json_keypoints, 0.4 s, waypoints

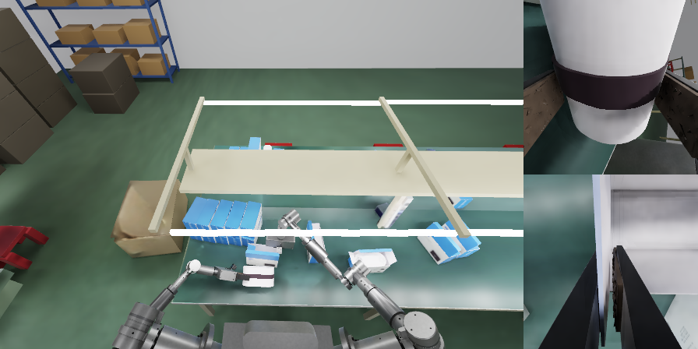R 472 -36 108, 0 3 -100, 8 100 3, 3. L 333 150 69, 2 -88 -48, -40 -45 80, 67. Camera -63 32 1364, 66 2 -75, 2 -100 -1
{"right": {"points": [471.8, -39.4, 228.1, 470.7, -47.7, 107.9, 472.5, -25.0, 108.5]}, "left": {"points": [330.2, 255.5, 126.5, 315.5, 130.7, 104.0, 350.6, 169.8, 34.1]}}

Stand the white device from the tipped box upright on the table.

{"right": {"points": [471.6, -39.4, 228.3, 470.7, -46.3, 108.1, 472.3, -26.4, 108.6]}, "left": {"points": [277.2, 258.0, 122.0, 277.3, 135.2, 93.5, 331.3, 169.5, 50.4]}}
